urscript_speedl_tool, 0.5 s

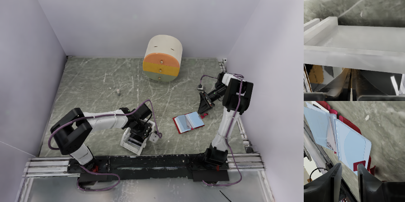R 324 900 474, -74 61 -29, 57 79 22, 23. L -17 913 348, 40 92 -1, -47 20 -86, 0. Camera 938, 4 86 51, 100 -4 0

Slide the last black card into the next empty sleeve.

speedl(in_tool([0.000, 0.000, 0.000, 0.00, 0.00, 0.00]), a=5) # right
rq_move(189) # right
speedl(in_tool([0.000, 0.000, 0.000, 0.00, 0.01, 0.00]), a=5) # left
rq_move(255) # left
